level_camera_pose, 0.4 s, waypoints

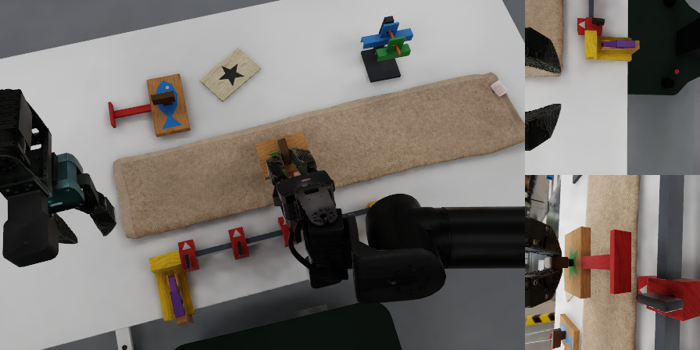R 40 763 315, -18 63 75, -97 3 -26, 14. L -265 714 163, 6 97 -23, -97 0 -26, 41. Camera 856, 0 94 34, 100 0 0
R510691329482563575403503474014 L434678291506597477403500474041

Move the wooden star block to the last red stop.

R514693329482563575403503474000 L434679291506597477403500474042
